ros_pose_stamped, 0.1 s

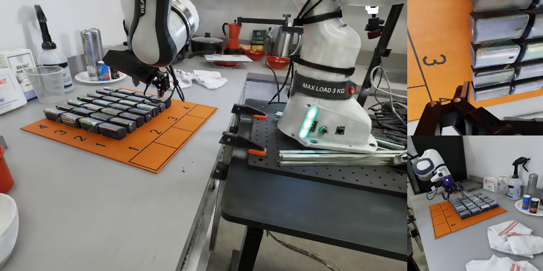R 481 -48 89, 21 -39 -90, 96 -7 26, 88. Camera 94 594 350, 25 -83 -50, -95 -32 5
pose: {position: {x: 0.4813, y: -0.0481, z: 0.0888}, orientation: {x: 0.730, y: 0.645, z: -0.051, w: 0.221}}
gripper: {position: 0.0877}

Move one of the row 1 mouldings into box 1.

pose: {position: {x: 0.4817, y: -0.0482, z: 0.0834}, orientation: {x: 0.730, y: 0.645, z: -0.052, w: 0.222}}
